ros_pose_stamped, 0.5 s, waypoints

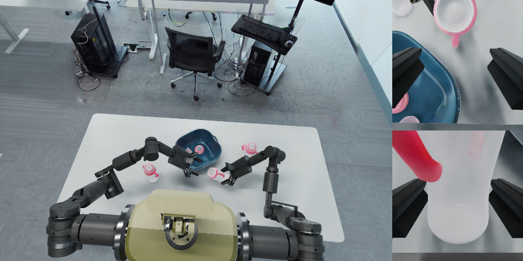R 369 -169 75, -15 60 -78, 99 9 -11, 63. L 383 -29 157, -3 -66 -75, -96 23 -17, 66. Camera -80 -42 1289, 53 3 -85, 7 -100 1
right_pose: {position: {x: 0.3695, y: -0.1694, z: 0.0751}, orientation: {x: -0.651, y: -0.684, z: -0.178, w: 0.276}}
right_gripper: {position: 0.0630}
left_pose: {position: {x: 0.3834, y: -0.0294, z: 0.1570}, orientation: {x: 0.555, y: -0.752, z: 0.278, w: 0.222}}
left_gripper: {position: 0.0663}

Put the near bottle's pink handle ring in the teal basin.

right_pose: {position: {x: 0.3714, y: -0.1687, z: 0.0766}, orientation: {x: -0.650, y: -0.684, z: -0.183, w: 0.276}}
right_gripper: {position: 0.0225}
left_pose: {position: {x: 0.3853, y: -0.0768, z: 0.1003}, orientation: {x: 0.553, y: -0.753, z: 0.272, w: 0.230}}
left_gripper: {position: 0.0351}
